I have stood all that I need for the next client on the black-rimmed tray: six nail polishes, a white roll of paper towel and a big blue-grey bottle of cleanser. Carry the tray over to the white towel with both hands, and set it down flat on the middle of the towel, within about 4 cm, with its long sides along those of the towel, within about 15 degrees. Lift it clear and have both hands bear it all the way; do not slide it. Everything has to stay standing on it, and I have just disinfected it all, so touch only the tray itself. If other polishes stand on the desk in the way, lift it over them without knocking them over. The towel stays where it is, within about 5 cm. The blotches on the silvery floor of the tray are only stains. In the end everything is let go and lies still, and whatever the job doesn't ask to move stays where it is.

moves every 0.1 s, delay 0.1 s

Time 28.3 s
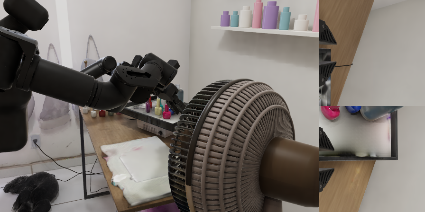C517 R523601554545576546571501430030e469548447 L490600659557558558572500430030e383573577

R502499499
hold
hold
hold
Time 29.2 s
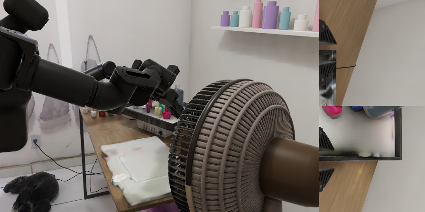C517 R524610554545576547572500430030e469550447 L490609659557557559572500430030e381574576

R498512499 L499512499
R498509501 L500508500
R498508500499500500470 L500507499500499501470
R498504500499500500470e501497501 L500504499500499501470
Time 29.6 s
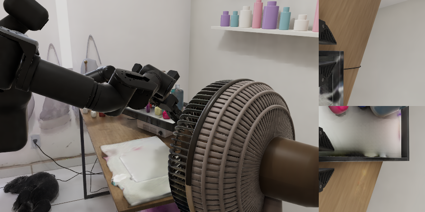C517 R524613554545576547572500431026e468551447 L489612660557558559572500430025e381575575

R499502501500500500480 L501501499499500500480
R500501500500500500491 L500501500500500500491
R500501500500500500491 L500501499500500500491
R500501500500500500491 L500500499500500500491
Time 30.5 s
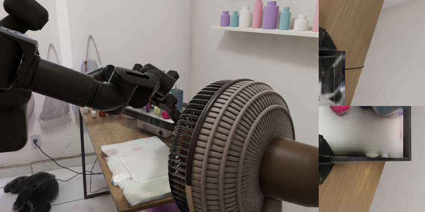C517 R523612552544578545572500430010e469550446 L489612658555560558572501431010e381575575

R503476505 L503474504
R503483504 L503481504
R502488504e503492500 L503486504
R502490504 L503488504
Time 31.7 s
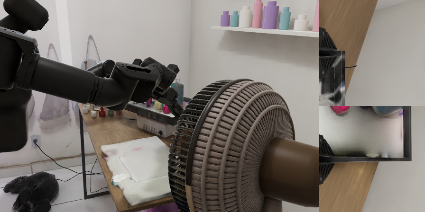C517 R524606554545577546572500430010e470547446 L489605659556558559572500431010e382574576

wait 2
R499498499 L500499498
R498497497 L500498497
R497496492 L501497493499501500491
R496497488500501501491 L500498489
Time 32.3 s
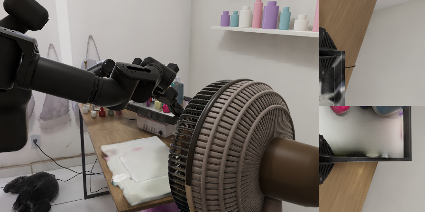C517 R523605553545576546572500430010e471547445 L490604659557558559572500430010e381574576

R494500483 L500501485500502501491
R492501480500502501491 L500503482
R491502475500503500491 L500504478500503500491
R489502473 L500503475499503500491
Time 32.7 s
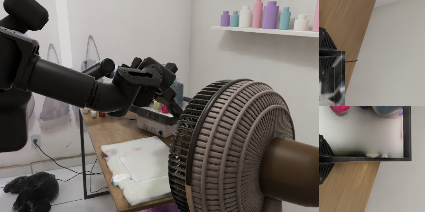C517 R520604545547576545569500428010e472550436 L490603652558558557570500428010e380577574

R489503469500503501491 L501503471499503501491
R488502466500503501491 L501504469500503501491
R487502466500503500491 L501503468500504500491
R487502465500503500491 L501503468499504500491
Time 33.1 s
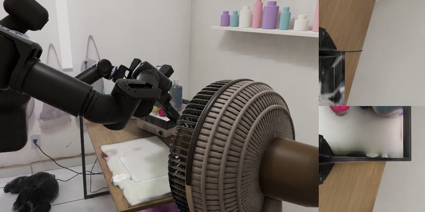C517 R516604532548576542566500425010e473555424 L490603640561558554566500425010e377581571

R487502466500503500491 L500503468499504500491
R487503465500503500491 L501503468500504500491
R487503465500503501491 L501503467500504501491
R487502465500503501491 L501504467500503501491
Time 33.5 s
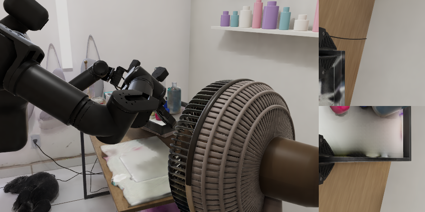C517 R512604520550576541563500422010e471559413 L491603629563558551563500422010e374585567

R487502465500504500491 L501503467500503500491
R486502465500504500491 L501504467499504500491
R487502465500503501491 L501504466499504501491
R488501465500503500491 L501503466500504501491
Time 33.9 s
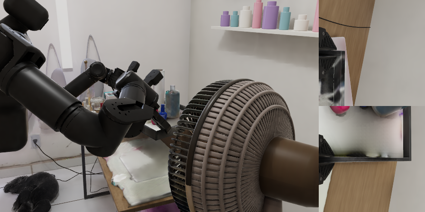C517 R506604505552577538558500419010e468561399 L491603615566558548559500419010e373588562

R487501465499503500491e487504469 L501503466500504501491
R487502465499503500491 L500505466499504501491
R487502464500503500491 L501504465499504500491
R486502464500504500491 L501504465500504500491
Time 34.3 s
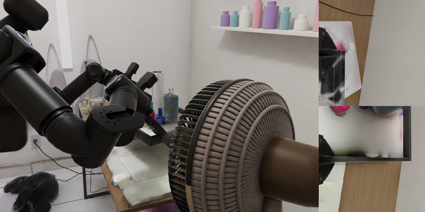C517 R501604492554576535554501416010e464560387 L492603602568558544554500416010e372591558

R487502464499504500491 L501504465500504501491
R487502465499503500491 L501504465500504501491
R487502464499503500491 L501503465499504501491
R487502465499503500491 L501503465499504501491
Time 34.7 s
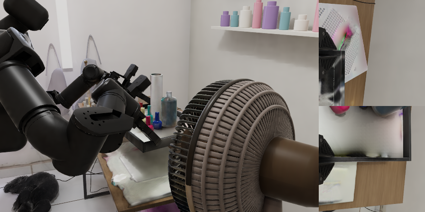C517 R496604478555577532550501413010e458556374 L492603589570558541550500413010e371594554

R487501465499503500491 L501503465500504500491e494502497
R487502464499503499491 L501504465500504500491e493502500
R486503465499503500491 L501505465500504501491
R487503466499503500491 L500505466500503501491
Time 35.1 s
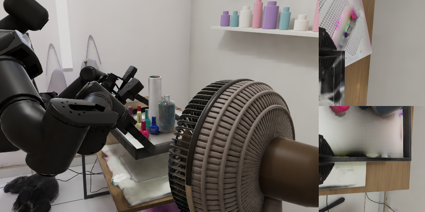C517 R492604467557577530546501411010e453548364 L493603577572558538546500411010e370595552

R488508470499503500491 L500510469499503501491
R489513473 L500515472499503501491e491501500
R490520476499502500491 L500522476e487500504
R490524479 L500527479500503501491
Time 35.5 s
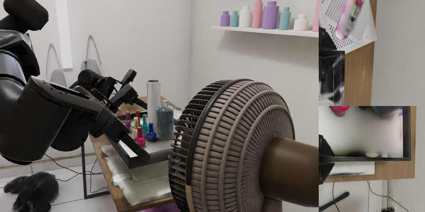C517 R488607456559576528542501409010e448538356 L494605566574558535543500410010e368596549

R491527484499501501491 L498531484
R493528488 L498531488
R494526492 L498529492
R495524495 L498527495
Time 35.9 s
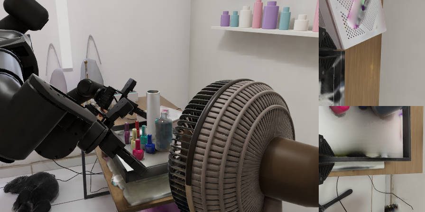C517 R487616451559576527541501409010e446538354 L494615561575557534541500409010e364596550

R496522497 L498523497
R496520498e495515501 L498521498
R497517499e495515501 L498519499
R497516499 L498517499
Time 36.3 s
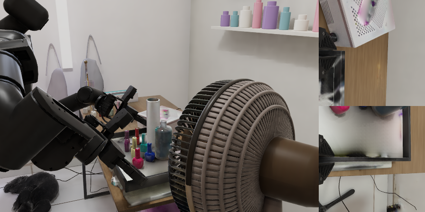C517 R486623450559576527540501409010e444542354 L494622560574558533541500409010e362597549

R497514499 L499515499
R497512499 L499514499
R497508499 L499510499
R497507499 L498508499
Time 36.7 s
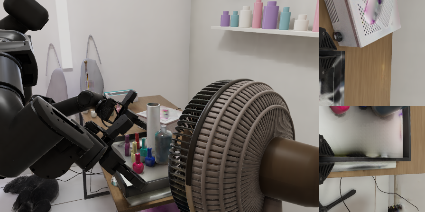C517 R486628450559576526540501409010e443546355 L494627560574558533541500409010e360597549

R497507499 L499508499
R497506499 L499508499
R497506499 L499508499e498499504
R497507500 L499508500e498499504
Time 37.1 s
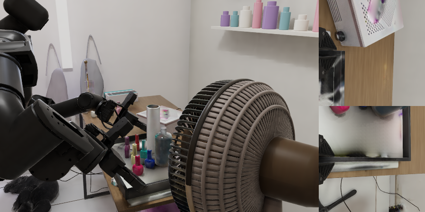C517 R486630450559576526540501409010e443547355 L494629560574558533541500409010e360597549

R497506500 L499507499
R497505499 L499505499
R497505499 L499506499
R497505499 L499506499
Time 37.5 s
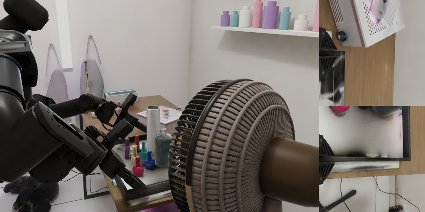C517 R486631450559576527540501409010e443547355 L494630560574558534541500409010e360596550

R496505499 L498506499
R496505498 L498506498
R496505498 L498506498
R496505498 L498506498
R496504498 L498506498
R496504498 L498505498
R496504498 L498505498
R496504498499500501516 L498505498500501501516
R496504498499500501516 L498505498500501501516
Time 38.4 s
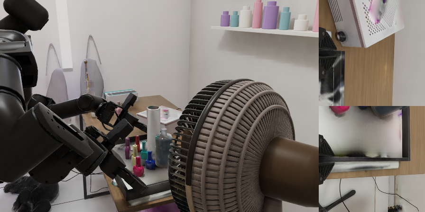C517 R487631450559576527540501409011e443548355 L494630560575557534541500409011e360596550

R496504498499500501514 L498504499500501501513
R498503498499500500506 L499501500500500501505
R498502498
R499502498
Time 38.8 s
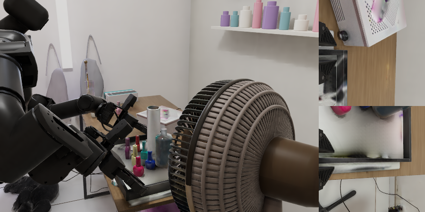C517 R486631450559576527541501409025e442548355 L494631560574558533541500409024e360596550

R499502498
R499502498
R498493498 L500491500
R498484498 L499482500
R499471499 L499470500
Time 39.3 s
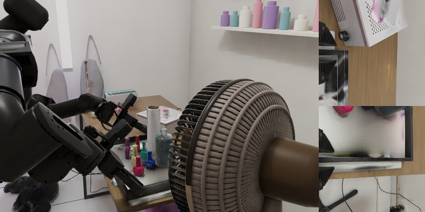C517 R484630449558578526540500409025e443545355 L493629560573559533541501409024e360596550

R500462500 L497465499
R496461499 L493464497
R492463498 L488465495
R489471496 L485473494
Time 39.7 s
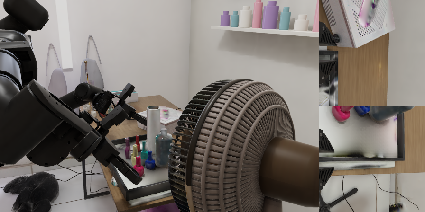C517 R481617447558577526540500409025e444536353 L490616558574559533541501409024e360596550

R487477495 L485480493
R492488497 L491490496
R498494500 L497495499
R502496501
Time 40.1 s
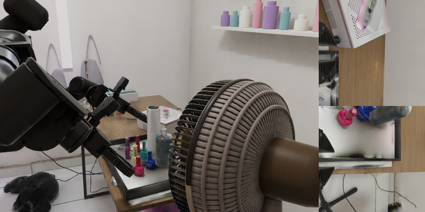C517 R477612446558577526541500409025e444530351 L486611556574559533541501409024e359597549

R503496502
R503497502
R503496502
R502497502
R502498501
R501498501
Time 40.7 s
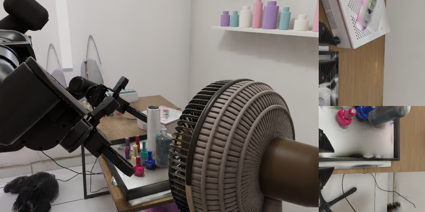C517 R477612446559577526541500409025e444530351 L486611557574558533541501409024e358597549

hold
hold
hold
hold
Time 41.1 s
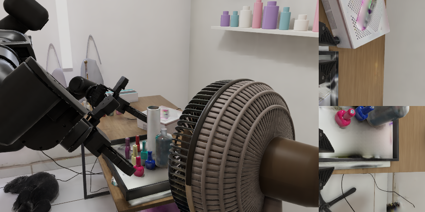C517 R477611446559576526541500409025e444530351 L486611557574558533541500409024e358597549

hold
hold
hold
hold
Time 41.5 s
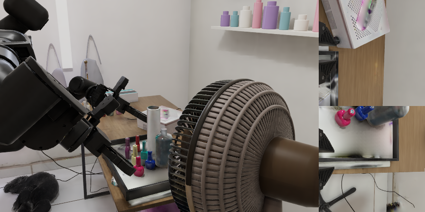C517 R477611446559576526541500409025e444529351 L486611557574558533541500409024e358597549

hold
hold
hold
hold
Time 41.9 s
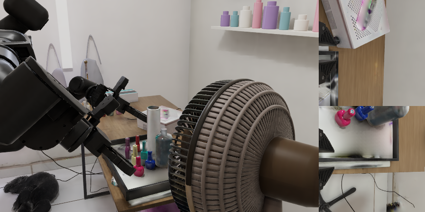C517 R477611446559576526541500409025e444529351 L486611557574558533541500409024e358597549

hold
hold
hold
hold
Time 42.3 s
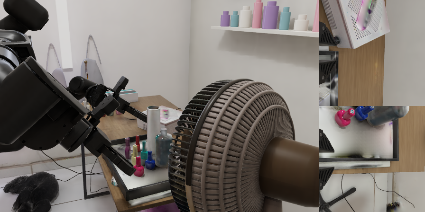C517 R477611446559576526541500409025e444529351 L486611557574558533541500409024e358597549

done
